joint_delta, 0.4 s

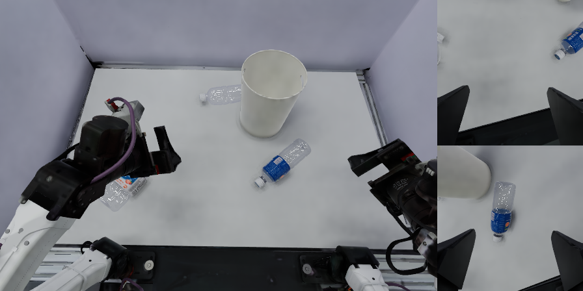R joints -1 37 61 -61 8 42, 190 -308 271, 80 -15 -58, -48 -74 -48, 93. L joints -26 54 62 -51 1 -32, 227 175 238, 65 -32 -69, -5 -92 38, 93. Camera -27 29 799, 47 0 -88, 2 -100 1

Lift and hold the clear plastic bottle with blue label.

L432596526545500518500
